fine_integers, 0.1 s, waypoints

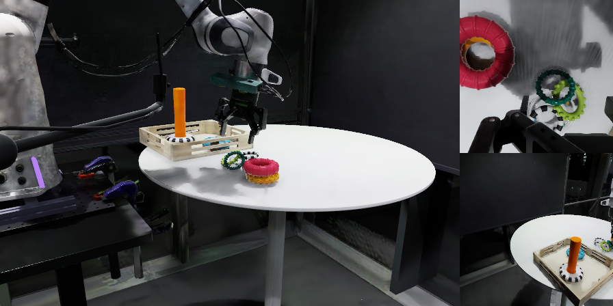R 528 -86 86, -18 6 -98, -48 86 14, 88. Camera -48 -1037 359, 49 83 -27, 86 -50 0
52842,-8609,8634,7615,-28803,-1586,8780

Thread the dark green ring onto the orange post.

53016,-8443,8485,7615,-28814,-1591,8777
